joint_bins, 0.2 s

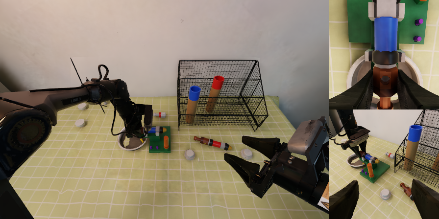R joints 38 28 -17 -11 13 12, 180 -148 238, 72 59 -37, 63 -78 -3, 69. L joints -19 112 -77 -15 56 79, 353 142 73, 1 -18 -98, -100 -2 -1, 27. Camera 20 22 548, 69 2 -73, 1 -100 -2

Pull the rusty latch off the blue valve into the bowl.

128 128 128 128 128 128 177 135 126 132 127 128 136 60
